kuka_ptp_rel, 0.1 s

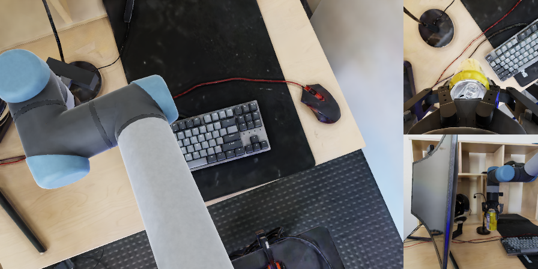R joints -178 -70 96 -113 -88 44, 584 164 180, -4 3 -100, -67 -75 1, 57. Camera 335 -13 966, 17 -7 -98, -37 -93 0

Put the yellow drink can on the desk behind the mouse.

PTP_REL {A1 0.00, A2 0.01, A3 0.04, A4 -0.05, A5 0.00, A6 0.00}
GRIP(56.6)
